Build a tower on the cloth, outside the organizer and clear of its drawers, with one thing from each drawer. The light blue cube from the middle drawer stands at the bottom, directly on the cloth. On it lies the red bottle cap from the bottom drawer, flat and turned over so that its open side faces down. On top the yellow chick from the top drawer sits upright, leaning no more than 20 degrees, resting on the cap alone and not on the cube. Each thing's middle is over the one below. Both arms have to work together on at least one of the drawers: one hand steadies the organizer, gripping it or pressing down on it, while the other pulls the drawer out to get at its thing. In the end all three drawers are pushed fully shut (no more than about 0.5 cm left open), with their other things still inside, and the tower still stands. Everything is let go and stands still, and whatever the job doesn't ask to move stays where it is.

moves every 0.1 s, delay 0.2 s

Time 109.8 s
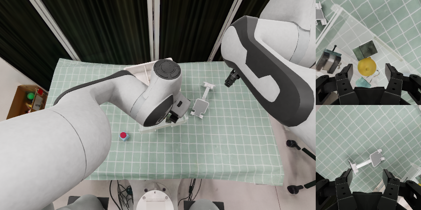C568 R574635334500600500431500428055e557545218 L511673312499600499442498419058e448549234

L501506502
L501506502
L500506502
L500504501
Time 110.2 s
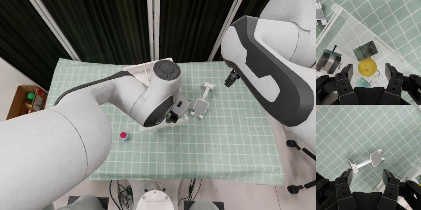C568 R574635334500600500431500428055e557545218 L511674312500600499442499419058e448549234

L499502501
hold
hold
hold
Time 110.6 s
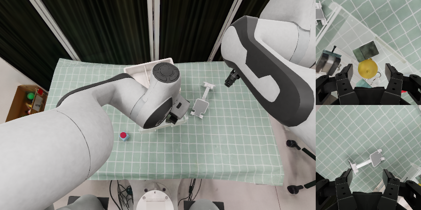C568 R574635334500600500431500428055e557545218 L511675313500600500442500419058e449549234

L500499501500500500460
L500499501500500500460
L500499501500500500460
L500499500500500500460
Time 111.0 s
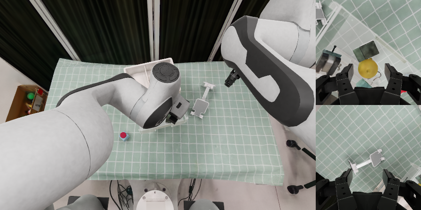C568 R574635334500600500431500428055e557545218 L511675313500600500442500419049e449549234

L500499500500500500473
L500499500500500500472
L500494500500500500472
L500489500
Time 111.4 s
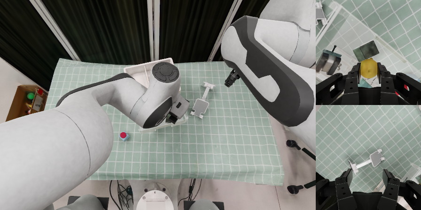C568 R574635334500600500431500428055e557545218 L511675313500600500442500419028e448549234

L500474500
L499461499
L490451495
L479447492
L465457488500501502490
L454469484
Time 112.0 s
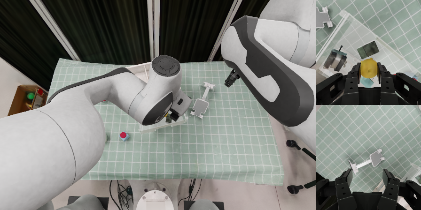C568 R574635334500600500431500428055e557545218 L512667313502600500441501419028e444548232

L450481481500501502490
L446490477
L445494475500502502490
L444496474
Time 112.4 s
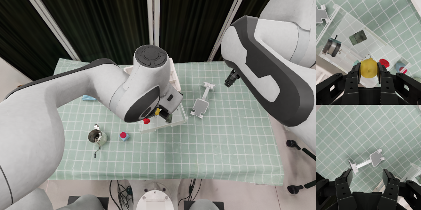C568 R574635334500600500431500428055e557545218 L502658311502600500439501420028e433546227

L458496479
L458498479500503501490
L455499479500504501490
L449502478500504501490
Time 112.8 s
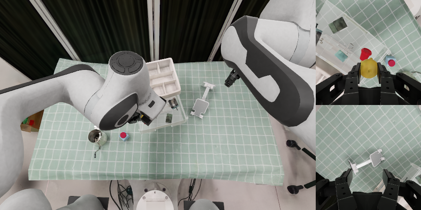C568 R574635334500600500431500428055e557545218 L490658306501600500439500421028e422545221

L459501482
L460507481
L460513480
L459518480501503501490
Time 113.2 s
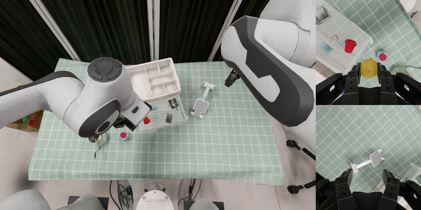C568 R574635334500600500431500428055e557545218 L479659303501600499437500422028e414546215

L465528483
L473536486
L479540488
L486545491
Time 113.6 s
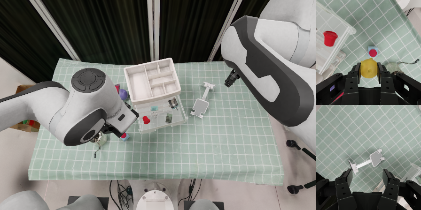C568 R574635334500600500431500428055e557545218 L469664299501600499436499423028e409548211

L491548495
L495549499500501503490
L495539501500502504490
L498535502500502504490
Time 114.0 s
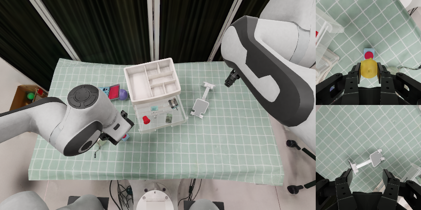C568 R574635334500600500431500428055e557545218 L466676296504600500436502423028e411547213

L501531502500502503490
L502528501
L502526499
L501519498
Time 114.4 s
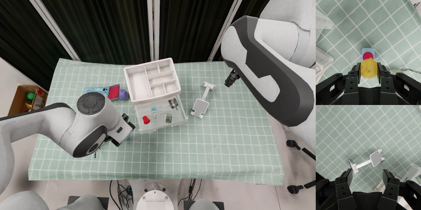C568 R574635334500600500431500428055e557545218 L465685296501600501435501424028e419546221

L501516498
L501514498
L502514498
L502514498
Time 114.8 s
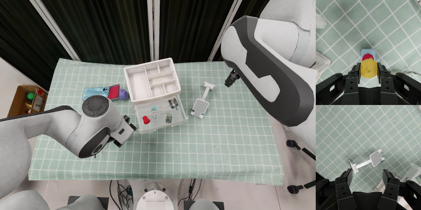C568 R574635334500600500431500428055e557545218 L465690297500600501435501424028e424546225

L501513497
L501513497
L501513497
L501510497
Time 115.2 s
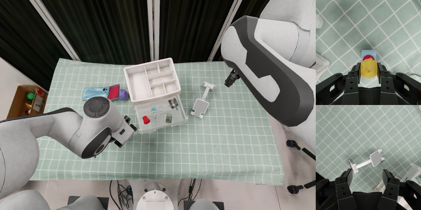C568 R574635334500600500431500428055e557545218 L465692297500600501435501424028e427546228

L501508497
L501506497
L501505498
L501504498
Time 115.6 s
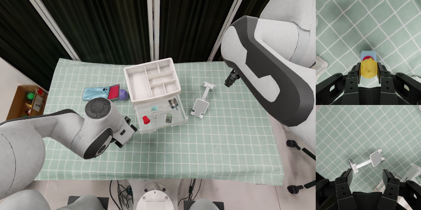C568 R574635334500600500431500428055e557545218 L465694297500600500435500424028e429546229

L501504498
L501504498
L501503498
L500502499
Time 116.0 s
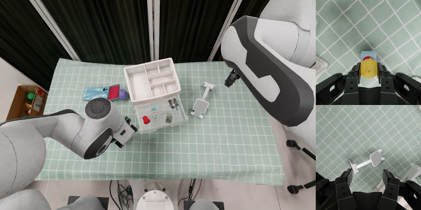C568 R574635334500600500431500428055e557545218 L465695296500600500435500424028e429546230

hold
hold
hold
hold
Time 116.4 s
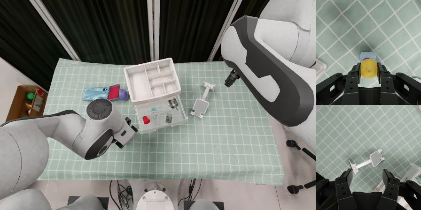C568 R574635334500600500431500428055e557545218 L465696296500600500435500424028e430546230

L500501500500500499534
L500502500500500499534
L500503500500500500534
L500503499500500500525
L500502499500500501512
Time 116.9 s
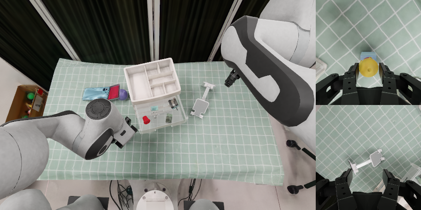C568 R574635334500600500431500428055e557545218 L465696296501600500435500424043e430546230

hold
L500496500
L500491500
L500475499
L499459499
L499443495500504503460
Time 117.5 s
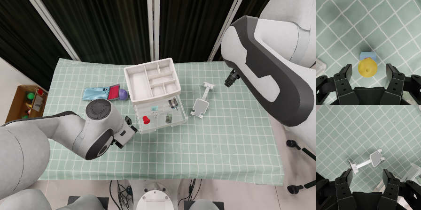C568 R574635334500600500431500428055e557545218 L465696296500600500435500424062e429546230

L499431492501507505460
L502434479503512508460
L505442469504516511474
L511459463505518513490
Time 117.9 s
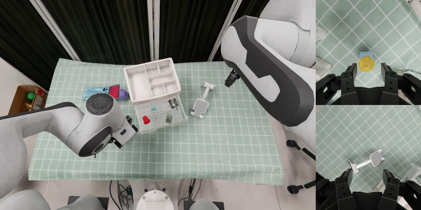C568 R574635334500600500431500428055e557545218 L466685294497600498429496430036e420546222

L515473461505518514500
L512485469505513512500
L518490479505513513500
L524491488505514514500
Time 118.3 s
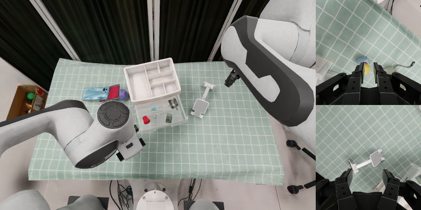C568 R574635334500600500431500428055e557545218 L473673283487599501417490446018e410547211

L522492496505512513500
L528492507506512514500
L533494515506513515500
L531495519506512514500
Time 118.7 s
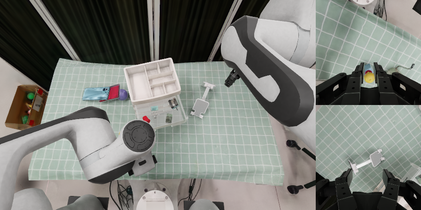C568 R574635334500600500431500428055e557545218 L481672276480598505410484460018e413547212

L535497525505511514500
L536499529505510513500
L531498530504509512500
L524499536505506510500
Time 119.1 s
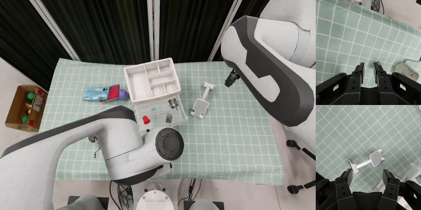C568 R574635334500600500431500428055e557545218 L492672277474596510407478471018e424545218

L517498541505504509500
L505496544507503508500
L497494546508503507500
L488493550511503506500
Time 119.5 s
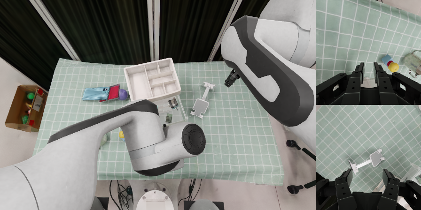C568 R574635334500600500431500428055e557545218 L500674284469594514407473476018e437546223

L485493554513503505500
L484493558515503505500
L485494558516502504500
L488494548515501504500
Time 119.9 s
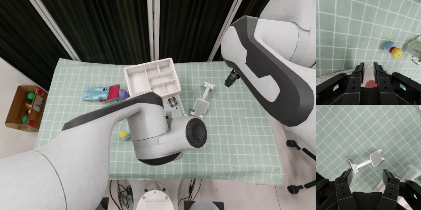C568 R574635334500600500431500428055e557545218 L499675295465591523407470479018e442546226

L490495544513500503500
L492494540512500503500
L493494538511499502500
L494493534510499501500
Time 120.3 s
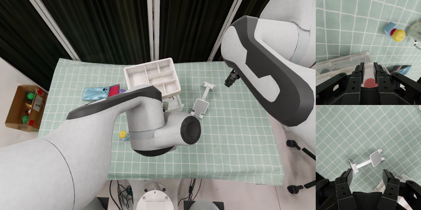C568 R574635334500600500431500428055e557545218 L495675306464587533407469480018e444547229

L495493532509498501500
L495493529508498501500
L496493528507498500500
L496493527507498500500
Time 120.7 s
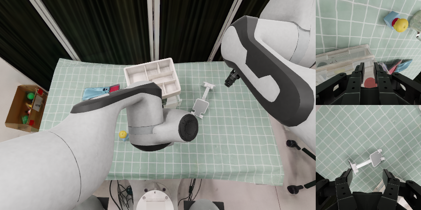C568 R574635334500600500431500428055e557545218 L494675312463585537407468480018e445548230

L496492526507498500500
L496492525506498500500
L496492524506498500500
L497492522506498501500
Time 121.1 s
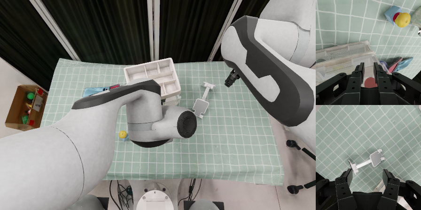C568 R574635334500600500431500428055e557545218 L493676315463585538407469479018e446548231

L497492520506499501500
L497492518505499501500
L497492517505499501500
L497492517505499500500
